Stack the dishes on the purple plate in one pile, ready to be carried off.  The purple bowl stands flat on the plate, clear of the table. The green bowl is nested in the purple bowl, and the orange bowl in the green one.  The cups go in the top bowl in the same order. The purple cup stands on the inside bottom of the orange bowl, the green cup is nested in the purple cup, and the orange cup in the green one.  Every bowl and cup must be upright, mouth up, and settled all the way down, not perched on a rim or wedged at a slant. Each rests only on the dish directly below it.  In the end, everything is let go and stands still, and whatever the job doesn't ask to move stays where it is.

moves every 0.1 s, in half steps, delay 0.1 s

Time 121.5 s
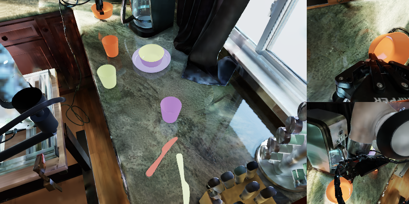C553 R428645509495597524486476596002e379528401

R504346463
R506354453503498498498
R508368433
R509378419
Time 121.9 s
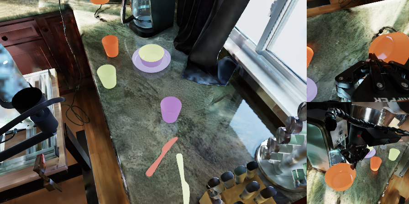C553 R430622504496597523486477596002e371525391

R507418439504494500498
R501452465504494500498
R494484490505494502498
R492502502505494502498
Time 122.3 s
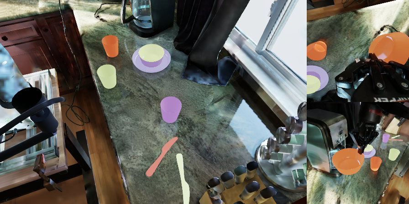C553 R432609494497597522487477596002e365523383

R493506504505494502498
R494504506505494502498
R497500506505496502498
R500498504
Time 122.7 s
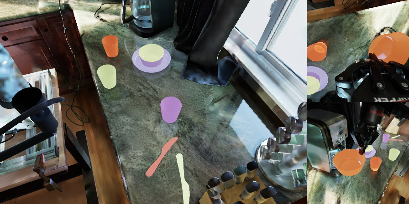C553 R431610494496597523485477596002e364523383

R502498503
R502498503
R500498504
hold
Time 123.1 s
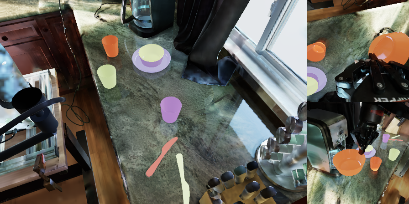C553 R431610495495597524484475596002e364523383

hold
hold
hold
hold
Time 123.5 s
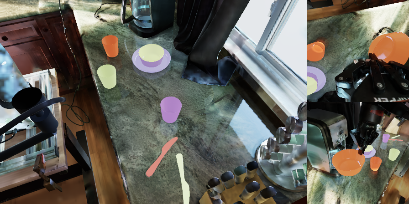C553 R431610495495597524484475596002e364523383

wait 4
R501498490
R504494479
R509496451500500500498
R511498427
R514504407500496500498
R513506396500494500498
